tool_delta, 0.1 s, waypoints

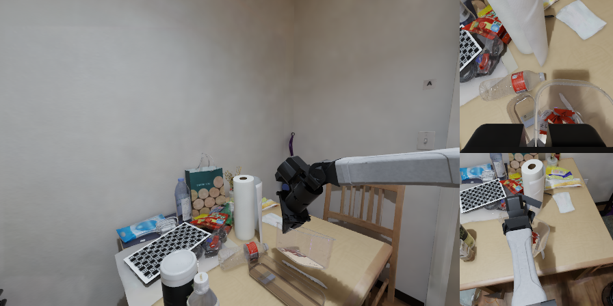R 159 333 534, -24 76 60, 97 20 14, 1. Camera 525, -1 14 99, 100 4 0

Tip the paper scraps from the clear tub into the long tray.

R499467487495500520499
